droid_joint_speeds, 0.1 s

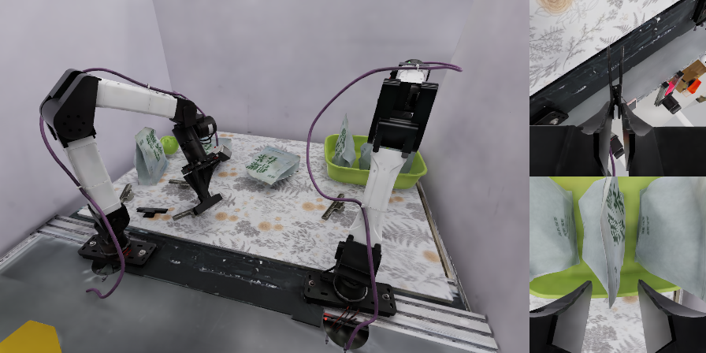R joints -16 118 116 -51 -8 -10, 492 -427 198, 61 -4 -79, -5 -100 1, 48. L joints -30 91 65 -66 36 -13, 148 98 130, -31 -50 -81, -18 -80 57, 11. Camera -365 -186 576, 80 17 -57, 20 -98 -1

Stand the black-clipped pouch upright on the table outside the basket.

[0.00, 0.00, 0.00, 0.00, 0.00, 0.00, 0.49, 0.00, 0.00, 0.00, 0.00, 0.00, 0.00, 1.00]
